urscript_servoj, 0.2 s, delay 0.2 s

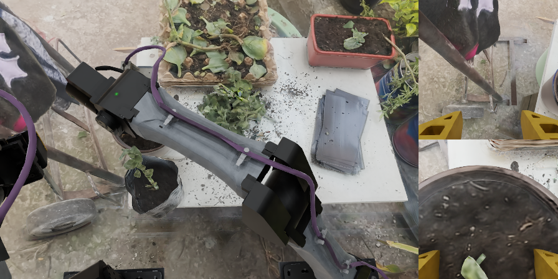R joints 54 134 126 -68 21 54, 347 150 115, 42 -3 -91, -4 -100 1, 69. L joints 29 51 61 -56 6 6, 230 334 261, 66 24 -72, 34 -94 0, 43. Camera 62 43 719, 35 -4 -94, -4 -100 2
servoj([0.9485, 2.3472, 2.1985, -1.1820, 0.3677, 0.9385]) # right
rq_move(65) # right
servoj([0.4993, 0.8965, 1.0708, -0.9755, 0.1040, 0.1038]) # left
rq_move(136) # left

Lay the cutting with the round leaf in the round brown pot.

servoj([0.9436, 2.3097, 2.2499, -1.2533, 0.3614, 0.9059]) # right
rq_move(48) # right
rq_move(133) # left
